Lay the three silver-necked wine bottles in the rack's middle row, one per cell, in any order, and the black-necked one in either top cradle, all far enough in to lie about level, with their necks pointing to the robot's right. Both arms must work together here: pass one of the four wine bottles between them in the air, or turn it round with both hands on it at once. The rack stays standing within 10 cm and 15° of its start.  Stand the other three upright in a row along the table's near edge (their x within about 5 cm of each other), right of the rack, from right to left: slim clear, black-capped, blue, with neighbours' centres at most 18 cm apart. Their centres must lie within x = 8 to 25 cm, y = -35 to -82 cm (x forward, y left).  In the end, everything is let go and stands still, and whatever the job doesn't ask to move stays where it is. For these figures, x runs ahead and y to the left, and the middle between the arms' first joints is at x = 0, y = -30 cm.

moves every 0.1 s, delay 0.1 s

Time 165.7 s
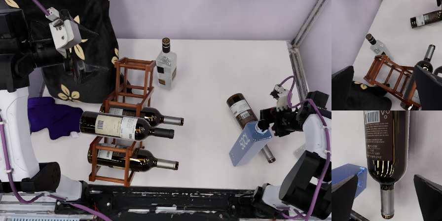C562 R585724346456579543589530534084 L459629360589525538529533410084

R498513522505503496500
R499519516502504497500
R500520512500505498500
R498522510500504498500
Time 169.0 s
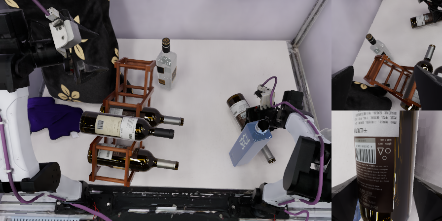C562 R578737354458580543589528535074 L459629360589525538529533410084

R496442522514494500490 L502498498512501505500
R495435524516492499490 L503498496515502507500
R489430526520489498490 L505495491518503508500
R481430525521486497490 L508492488521504509500
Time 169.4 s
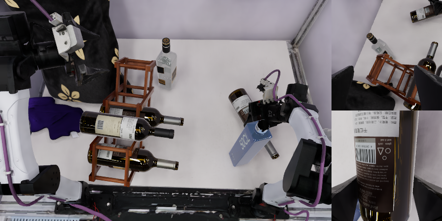C562 R579729357459579545589526536074 L459630360589525538527539412084

R473431522521483497490 L510495487521505510500
R468431520521482496490 L512496488520505510500
R468430520522482496490 L512496491519506509500
R469430520523482496490 L511497494518505509500
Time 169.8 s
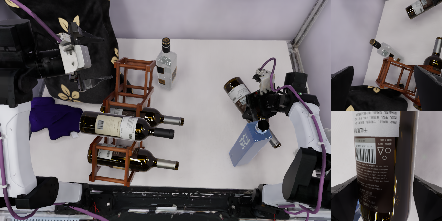C562 R574717362456577547585518549074 L463629354590526536517555418084

R468429518524483496490 L511498495517505509500
R468428516525483495490 L512498495517505509500
R468428513525483495490 L512497494517505509500
R468426510526483495490 L511497495517505508500
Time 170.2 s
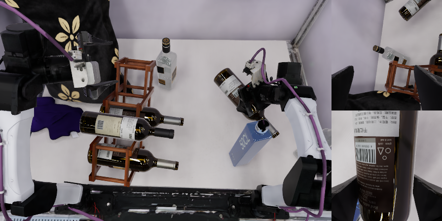C562 R565705365452573549577507564074 L469629351590528532505567426084

R468424509527483495490 L511497495518505508500
R469426507527484495490 L511497496517505508500
R468425504527484496490 L512497496517505508500
R467424503528484496490 L512496496517505508500
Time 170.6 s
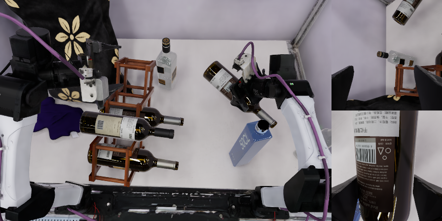C562 R556693367449570551567495574074 L473630348591531529494576436084

R468424502528484496490 L511496496517505508500
R467422499528484497490 L510497495517505508500
R468421497529485497490 L510498495517505508500
R477432498525489499490 L506498497513503506500
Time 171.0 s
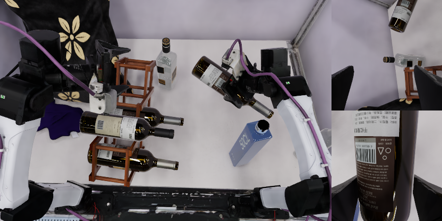C562 R549684366447567551557484581074 L477629346591533526485583446084

R476431496526489499490 L507499497512503506500
R484441498522492501490 L503499500509501504500
R479436494524491500490 L506500499509503505500
R474430489526489501490 L508501498509504506500
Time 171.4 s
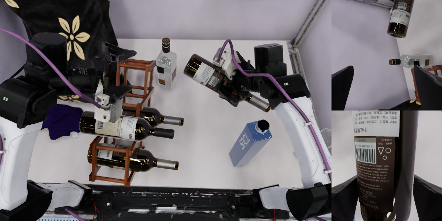C562 R543677365445565552549475583074 L480629344590535525479587455084

R470423485528488500490 L511502496510506508500
R476427488526490502490 L508502498508504506500
R485434492524493504490 L505500501506501505500
R488438491523494504490 L504498503506501504500
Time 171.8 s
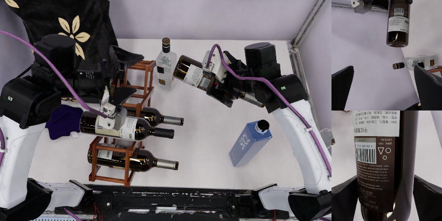C562 R536670361442563552540466585074 L483630342590538521471588463084

R485440488522494504490 L507497503506502504500
R480436484523492504490 L509496503506503504500
R480434484524492505490 L508497504506502503500
R485434487524494506490 L506497503505501503500
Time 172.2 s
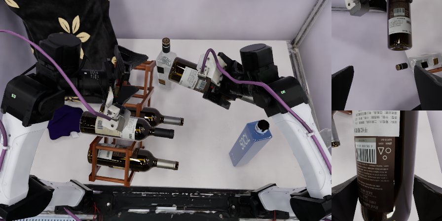C562 R532666358441562551534462586074 L485630342589540520467589468084

R490438490522496507490 L504497503505500502500
R492442493521497507490 L505496503504501501500
R493444494520497507490 L507497504
R492444494520497508490 L508497505
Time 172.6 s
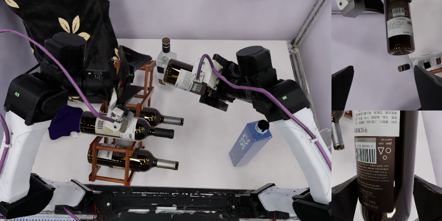C562 R529662355440561552531457585074 L487631342589541519465589471084

R492443493520496508490 L510496505502501499500
R492442493520496509490 L510494506
R492442493520496509490 L509493506
R494443495520497509490 L507491505503500498500
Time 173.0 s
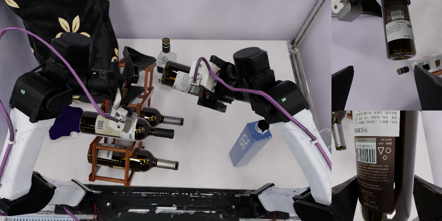C562 R527661354440561552529455585074 L489632342589543517463588470084

R495445496519497509490 L504490505503499498500
R497447497519498509490 L502489505503499498500
R497447498518498510490 L502490505503499498500
R497448498518498510490 L501492504502499498500
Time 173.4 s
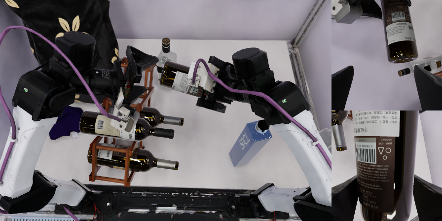C562 R527660353440561553528454584074 L490632343589542517463588471084

R496448498518497510490 L501494504
R496451498517498510490 L501495503
R496460500514498508490 L501496502
R494475505510499506490 L501498501
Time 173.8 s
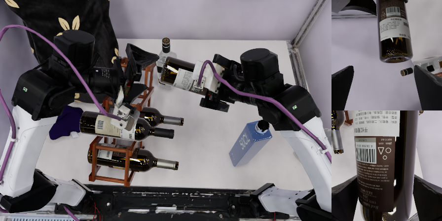C562 R528650350436551558530446579074 L491630343589541518464589473084

R493490509505499503490
R493502511
R494506508
R495508507
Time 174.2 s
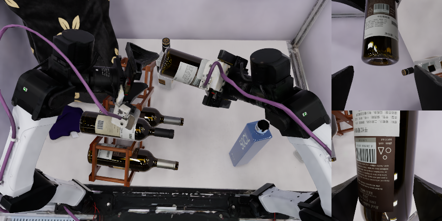C562 R527645351434545561531443576074 L491630344590541518465590472084

R497508504
R499506501
R500504499
R501503498
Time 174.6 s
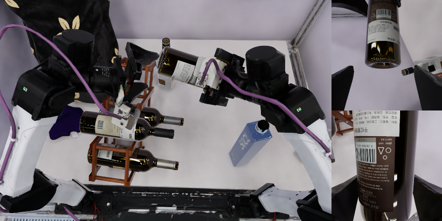C562 R526647353435546560531443576074 L491630344590541518465590472084

R501503499
R502503499
R502501499
R502500499
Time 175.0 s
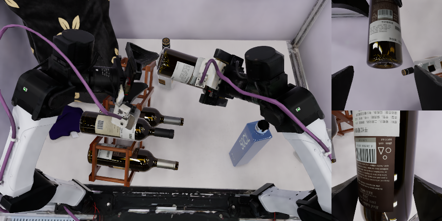C562 R525647353434546559530444577074 L491630344590541518465590472084

R502500499
R502499499
R501499499
R501499498
R501499498
R501499499
R501499499
R501499498
R501499499 L505502506502501498500
R501499499 L510503511503503496500
L514507515502501497500
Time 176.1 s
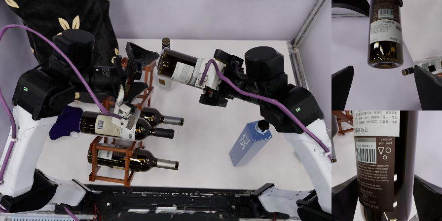C562 R525647353434546559530444577074 L492631345590540518465590473084

L515507515502499498500
L517504512
L518507513
L517509514
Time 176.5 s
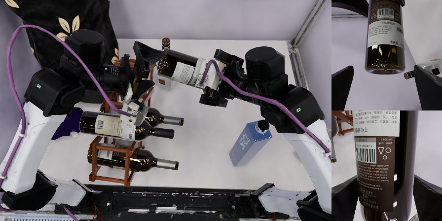C562 R525647353434546559530444577074 L495632347590539518466591474084

L518511515
L518512515
L518512515
L517511515
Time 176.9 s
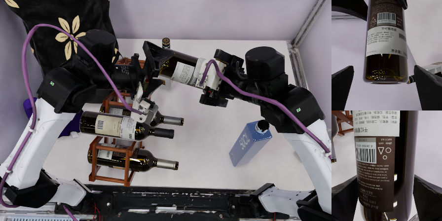C562 R525647353434546559530444577074 L500635350590539519466591475084

L517511515
L516511513
L515510512
L512509511
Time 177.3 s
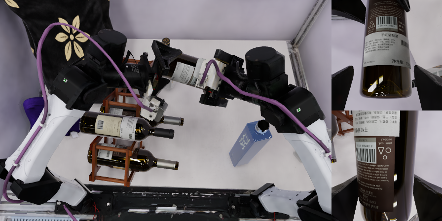C562 R525647353434546559530444577074 L505638352590539519466591474084

L510508509499499500500
L509509508
L510511506498500501500
L510511506
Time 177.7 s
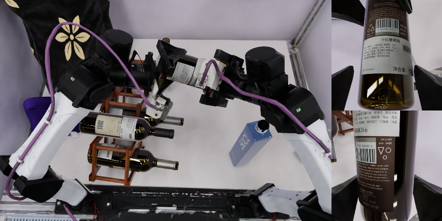C562 R526647353434546559530444577074 L507639353590538519467591474084

L508511505498501501500
L505509504
L503506503
L502505502
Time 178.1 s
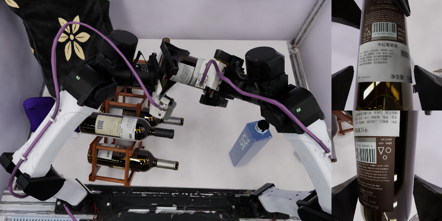C562 R526647352434546559530444577074 L509640354590540518466590474084

L502504502
L502504502
L502504502
L502504502
L501503501499501500460
L501502501499501500460
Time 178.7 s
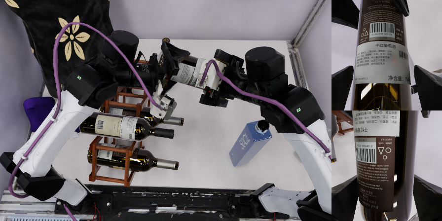C562 R526647353434546559530444577074 L510641354590540518466590474079

L501501500499501500460
L502502499499501500460
L501502499499501500460
L501501499
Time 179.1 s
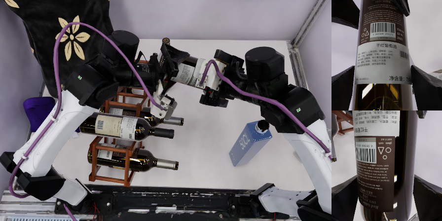C562 R526648352435547560530444577074 L510641354590540518466590474074

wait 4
R499498500
hold
hold
R499498500
hold
R499498500
R499498500
R499498500
R500505499498500499490 L501492499502501498490
R500511498496500498490 L501484498505501496490
R502517496493500496490 L502476498507502494490
R503523495491501495490 L502468497509502492490
R504526495490501494514 L502465497510502491490
R504529494489501493511 L502461496512502490490
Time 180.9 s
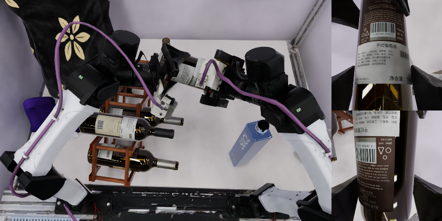C562 R526648352435547560530444577074 L510642354590540517466590473074

R505531494488501493511 L502458496513503489490
R506535492487501492500 L501453496514502488490
R514534479484499491500 L500451496515502488490
R523533467481497489500 L500451496515502488490
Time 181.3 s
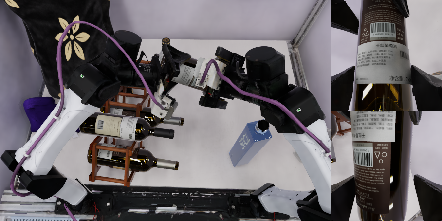C562 R526647353434546560530444577084 L511643354590540516465589472074

R526532461480496489500 L500451496515502488490
R533526455481496489500 L499452497515501488490
R536523453482496490500 L499451497515501488490
R536523455481497489500 L499451497515501488490
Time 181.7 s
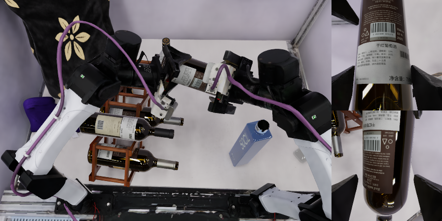C562 R530644346432547557528445579084 L511643354590540515465589472074

R541525462482500489500 L495450498516499487490
R545529469482502488500 L491450499516497486490
R549534475482504487500 L487454500515496486490
R550533479483507487500 L483460501514494487490
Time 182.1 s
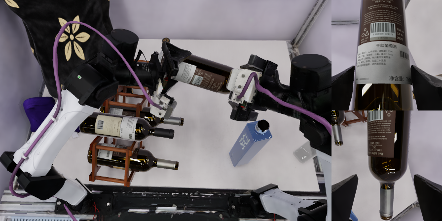C562 R544637340436547561530441575084 L510636353593534517470593477074

R547530481484508489500 L480468504512493488490
R546529483485510490500 L480475508510491489490
R533532484483507493500 L485479510508492490490
R532534486482508495471 L484478511509491489490
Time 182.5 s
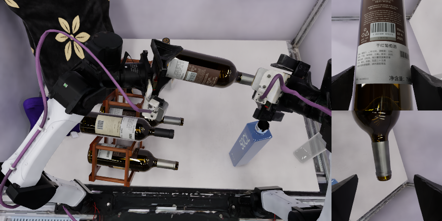C562 R558634339447547571534436568084 L506632352594528521476595480074

R534535489481509497471 L482476512510490488490
R541533492481512497478 L477474512511488487490
R532534492481510499500 L479472511511489489490
R520543486477511503500 L471464513513486485490
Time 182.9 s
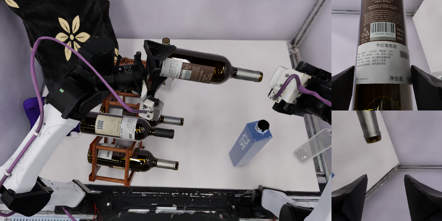C562 R573631339464546581540429559056 L501632353594522526483596480074

R515554482474515507500 L464459516514482481490
R511555483473514508500 L467465517513483483490
R496553485473519511500 L465461516513482482490
R479549489473522514500 L465455516514483480490
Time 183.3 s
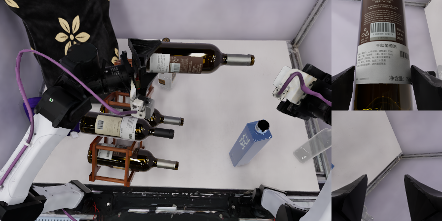C562 R575636337469550581546434559056 L495628355593513535493598483074

R480548493474519513500 L471463515513485483490
R486545505475522513500 L470464513512485483490
R494543518477526512500 L471463510513486484490
R484544525477522512500 L469464509513485483490
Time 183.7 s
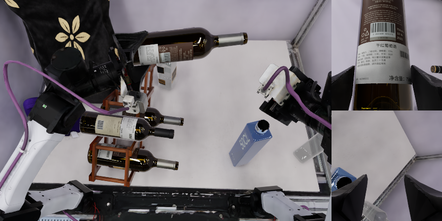C562 R564639337467551580560446559056 L489622357590500543506599487074

R484542520479517509500 L470466508512486485490
R486543526481515507500 L470466507512486484490
R486544529483513505500 L471466506512486484490
R481543531484509505500 L469468505512486484490
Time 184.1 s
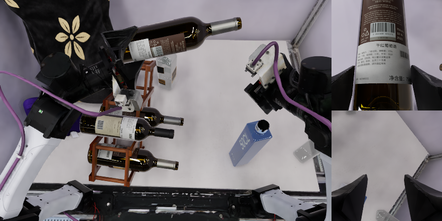C562 R556642346466551579571458557056 L484618357588490547515599492074

R484540526486507503500 L471471506510486486490
R482543527486507503500 L470471505510486485490
R480547527486506503500 L470471504511486485490
R475548530486506504500 L469472503511486484490
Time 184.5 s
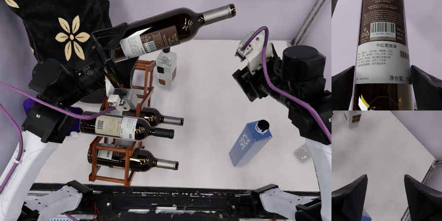C562 R550643354464547580575464555056 L481615356585484549522598495074

R481547526486506502500 L471474504510487486490
R479549526486506502500 L470472503510487485490
R478551525487505503500 L469472502510486485490
R473553526488505505500 L468473500510486484490
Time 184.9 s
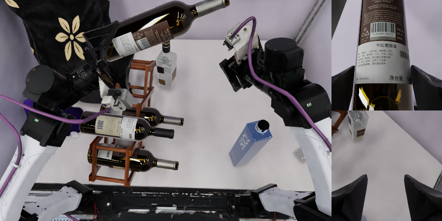C562 R541646363460542581579471554056 L477611355582475551529596500074

R479552521487504503500 L470476501509487485490
R478552522487505503500 L469476500510487485490
R477551524488505504500 L468476500510486484490
R472555527489505505500 L467476499510486483490
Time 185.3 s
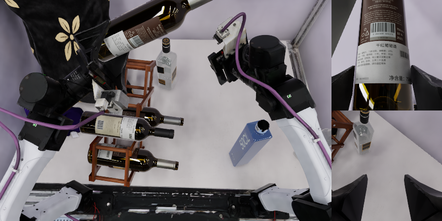C562 R533649371456536582581478554056 L474609354579468552535593504074

R479556521487505502500 L469478501508486485490
R478558522488506502500 L468477499509487484490
R478555523489506504500 L467477498509486483490
R473558526491506505500 L465478497509486482490
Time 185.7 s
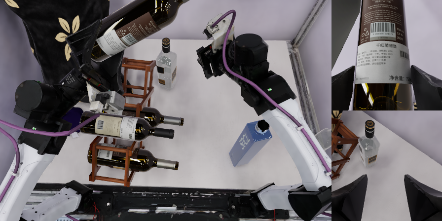C562 R526653378453531583583483553056 L471606352576461553541591508074

R480557520489506502500 L468480499508487484490
R479559521489506502500 L467479497508487483490
R478558522490506504500 L466480496508487482490
R474560526492506505500 L464481495508487480490
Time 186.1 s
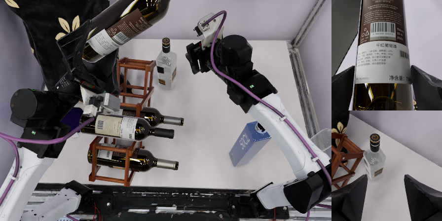C562 R518656386451522585585491552056 L467602350570453553548587514074

R472570528490506505500 L462481493509487479490
R481566520489506501500 L466483496508488482490
R484564518489506500500 L466483495507488482490
R487559515489506499500 L467485496507489483490
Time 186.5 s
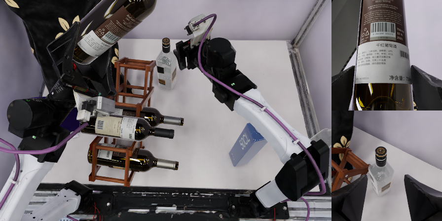C562 R510663393450516585586497551056 L464600347565445552554582519074

R487558514490505499500 L468488498505489483490
R489567512486504496500 L470491500504489484490
R493570508485504493500 L472492502503489486490
R496569505484503491500 L474495504502490487490
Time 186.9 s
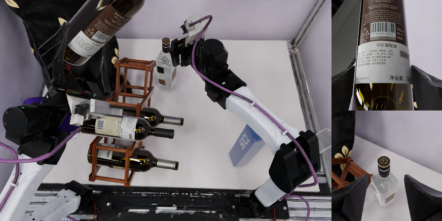C562 R505665398451510586587500550056 L460596344560437550559577525074

R497567502484503490500 L477497504501490488490
R498566501483503490500 L477499505501491488490
R498566501483503490500 L478500506500491489490
R498565500483503490500 L479500506500491489490
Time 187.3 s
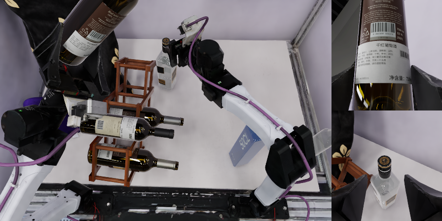C562 R504669400451512586587500550056 L459595344558435550561575526074

R499563500484503490500 L479499506500491489490
R499559499484502490500 L479500507500491489490
R501555498485503491500 L479500507500491489490
R501553497486503491500 L480501507500491490490
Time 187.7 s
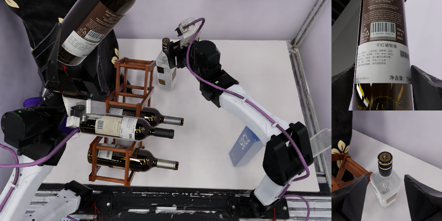C562 R503672401451514586587500550056 L458595343557434550562574527074

R502550497486503491500 L481501507499491490490
R502550497486503491500 L481502508499492491490
R502551496486503491500 L481502507499492491490
R502551496486503491500 L483501507499492491490
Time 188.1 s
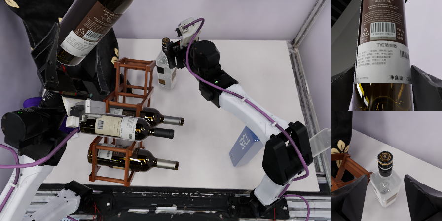C562 R503672401451514586587500550056 L458595344555433550563573528074

R502548496486502491500 L484499506499493492490
R504542495487502492500 L487497504500494494490
R506533494489501494500 L491497502500496496490
R506522494492501496500 L495499502500498498490
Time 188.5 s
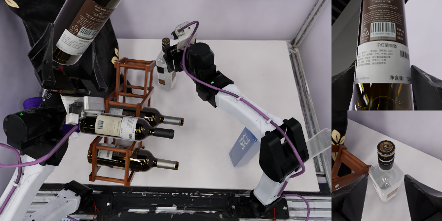C562 R502680401453522585587500548056 L454595345549430553565569531074

R504515495495500497500 L499502502
R503508497497500498500 L501503502
R502502498 L503503502
R501498499 L503503502
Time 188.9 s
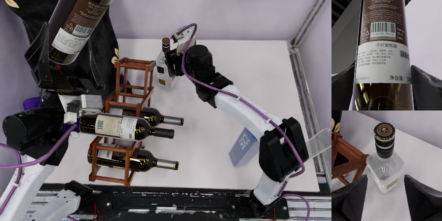C562 R503685400454529584588500548056 L453595345546429554566567533074

R500496500 L503502501
R500495500 L503502501
R500495500 L503502501
R500495501 L503502501
R500495500 L503502501
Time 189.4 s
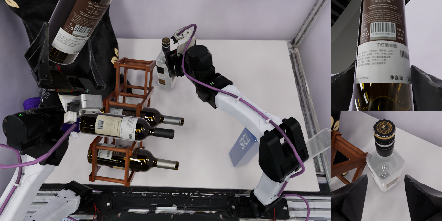C562 R504686400454529584588500548056 L453595345546429554566567533074

R500495501 L503502501
R500495501 L503501501
R500495500 L502501501
R500495500 L501501501
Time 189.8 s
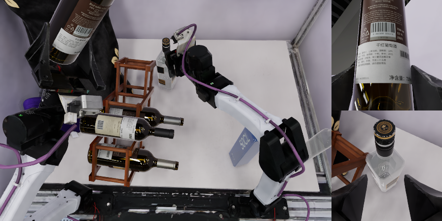C562 R504686400454529584588500548056 L453595345547429553566568532074

R500495500 L501501501
R500495500
R500496501
R500495500
